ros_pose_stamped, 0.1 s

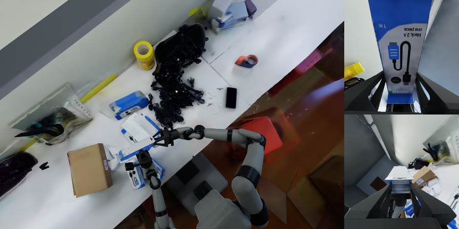R 462 -9 309, 39 88 26, 67 -8 -74, 42. L 484 69 325, 68 -31 67, -68 7 73, 61. Camera 392 -71 1295, 11 -10 -99, -66 -75 0
right_pose: {position: {x: 0.4616, y: -0.0088, z: 0.3094}, orientation: {x: -0.603, y: -0.086, z: -0.420, w: 0.672}}
right_gripper: {position: 0.0419}
left_pose: {position: {x: 0.4842, y: 0.0691, z: 0.3248}, orientation: {x: 0.366, y: 0.179, z: 0.574, w: 0.710}}
left_gripper: {position: 0.0613}

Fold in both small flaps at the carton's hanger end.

right_pose: {position: {x: 0.4655, y: -0.0031, z: 0.3143}, orientation: {x: -0.591, y: -0.069, z: -0.435, w: 0.676}}
right_gripper: {position: 0.0333}
left_pose: {position: {x: 0.4844, y: 0.0692, z: 0.3247}, orientation: {x: 0.367, y: 0.180, z: 0.574, w: 0.710}}
left_gripper: {position: 0.0457}
